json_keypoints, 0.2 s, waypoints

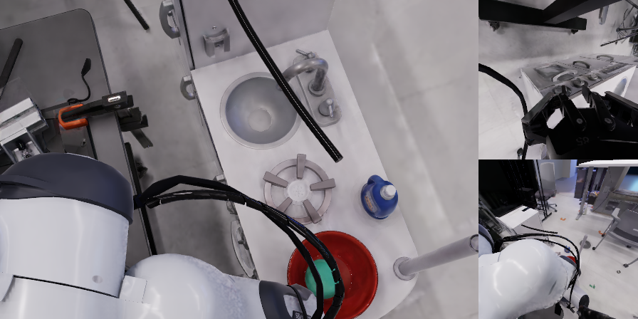R 456 -139 17, 9 55 -83, -4 84 55, 39. Camera 440 -183 1130, 6 25 -97, 97 -24 0
{"arm": {"points": [445.8, -204.6, 116.7, 457.1, -163.4, 0.8, 455.0, -114.4, 32.8]}}

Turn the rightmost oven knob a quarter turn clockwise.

{"arm": {"points": [448.6, -207.7, 73.4, 469.9, -158.8, -38.0, 466.4, -111.8, -2.4]}}
